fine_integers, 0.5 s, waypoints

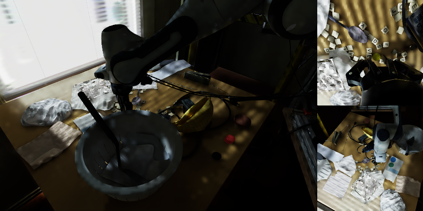R 752 -36 14, 0 0 -100, -70 71 0, 46. Camera 466 484 534, 20 -74 -64, -96 -28 2
75155,-3575,1435,11914,-29032,-5,4614

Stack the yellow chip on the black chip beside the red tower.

75144,-3627,1299,12018,-28960,-69,4116
